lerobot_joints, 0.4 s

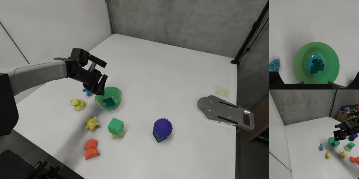R joints 13 142 116 -32 16 21, 564 93 156, 57 -16 -81, -23 -97 3, 52. Camera 224 -302 668, 61 33 -72, 45 -89 -3
{"j1.pos": 12.6, "j2.pos": 141.8, "j3.pos": 116.3, "j4.pos": -31.6, "j5.pos": 16.1, "j6.pos": 21.0, "grip.pos": 71}

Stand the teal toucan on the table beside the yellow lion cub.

{"j1.pos": 11.4, "j2.pos": 149.2, "j3.pos": 121.9, "j4.pos": -33.8, "j5.pos": 15.4, "j6.pos": 20.5, "grip.pos": 70}
